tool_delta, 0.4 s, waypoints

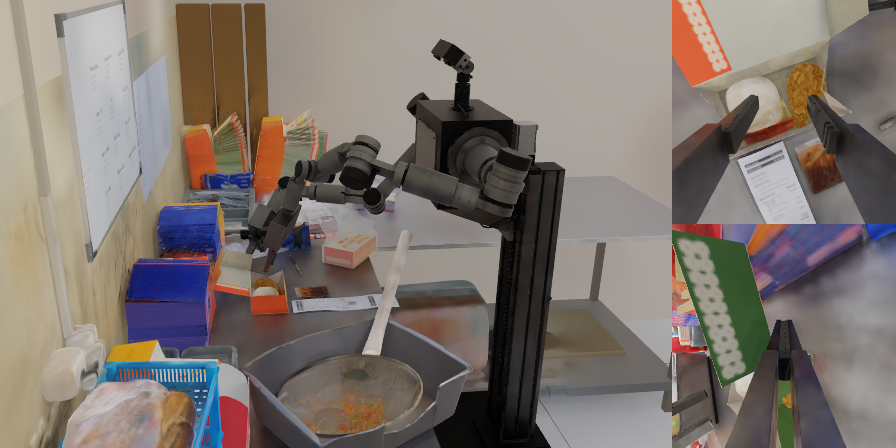R -278 819 1887, -39 61 -69, -1 74 67, 0. L -187 774 1789, -32 94 15, 23 -7 97, 41. Camera 885, 0 34 94, 100 0 0

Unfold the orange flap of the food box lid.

R500500500 L536430512512511476512
